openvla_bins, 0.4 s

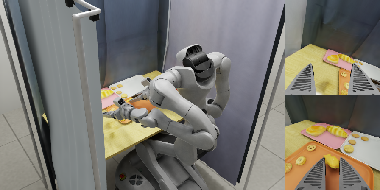R -70 28 2047, -77 33 54, 32 -54 78, 44. L -196 71 1758, -61 -12 79, 65 -65 40, 119. Camera 1235, 0 -83 -56

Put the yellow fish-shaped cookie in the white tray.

127 107 159 127 132 132 86 128 128 128 128 128 128 253
